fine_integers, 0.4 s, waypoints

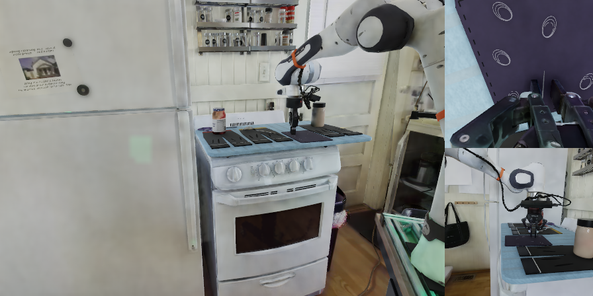R 483 435 62, -1 0 -100, -97 -26 1, 18. Camera -641 331 311, 88 37 -28, 38 -92 -4
48329,43528,6231,24895,-19056,-24,1805

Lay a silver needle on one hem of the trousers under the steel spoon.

48371,43428,5319,24913,-19071,-19,0
